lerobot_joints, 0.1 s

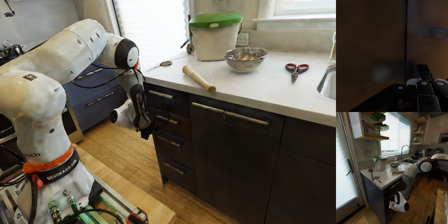R joints 11 73 16 -94 -147 139 63, 595 257 -358, 73 0 -69, -69 2 -73, 0. Camera -84 -563 374, 61 61 -51, 65 -75 -13
{"j1.pos": 10.7, "j2.pos": 73.2, "j3.pos": 15.7, "j4.pos": -93.5, "j5.pos": -146.6, "j6.pos": 139.3, "j7.pos": 63.2, "grip.pos": 0}

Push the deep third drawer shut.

{"j1.pos": 11.6, "j2.pos": 68.3, "j3.pos": 15.9, "j4.pos": -101.2, "j5.pos": -146.4, "j6.pos": 134.9, "j7.pos": 64.8, "grip.pos": 0}
